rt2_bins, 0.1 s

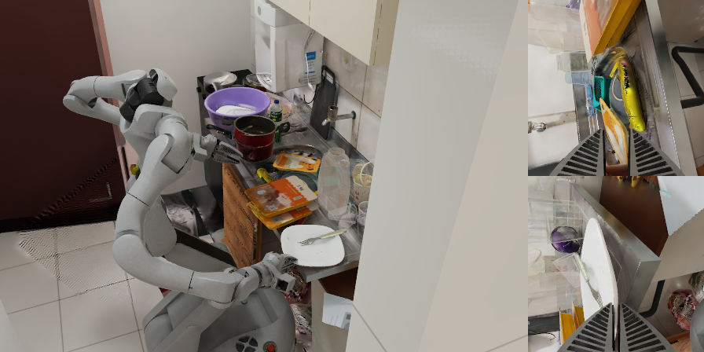R 327 -334 35, 76 48 -43, -38 -21 -90, 5. L 329 242 113, 87 -24 -44, -41 15 -90, 28. Camera -221 -1446 1234, 30 77 -56, 93 -37 0

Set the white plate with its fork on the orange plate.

0 128 129 133 130 124 128 255 128 128 128 128 128 128 193
